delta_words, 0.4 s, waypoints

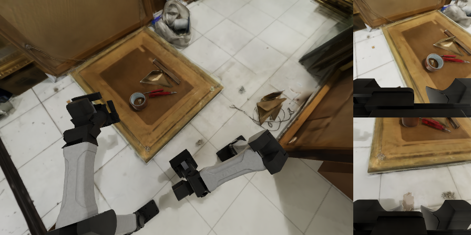R 41 730 -4, -34 77 54, 82 -4 58, 54. L -321 592 206, -19 73 66, 96 0 28, 73. Camera 780, 1 94 33, 100 -1 0

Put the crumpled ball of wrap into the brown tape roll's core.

R left 15 down 31 away 2 tipnear 1 cw 1 tipleft 1 close 1 L down 2 tipaway 0 open 1
